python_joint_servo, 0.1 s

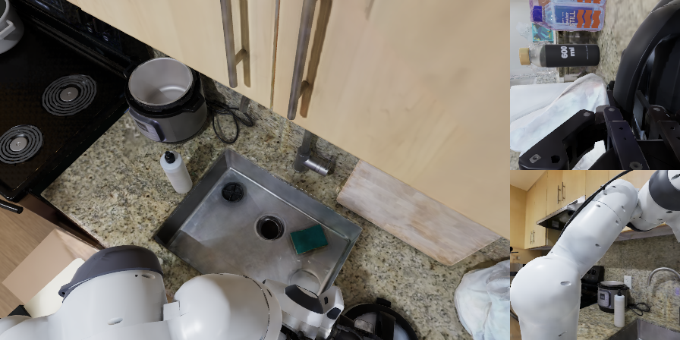R joints -27 37 -9 -117 -135 127 76, 506 -509 241, 30 -93 -23, -9 21 -97, 20. Camera 328 -242 1135, 34 29 -89, 65 -76 0
arm.servo_j([-0.467, 0.645, -0.152, -2.039, -2.348, 2.225, 1.324])
arm.gripper.move(0.020)

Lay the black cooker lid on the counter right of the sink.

arm.servo_j([-0.479, 0.654, -0.152, -2.036, -2.403, 2.231, 1.370])
arm.gripper.move(0.000)
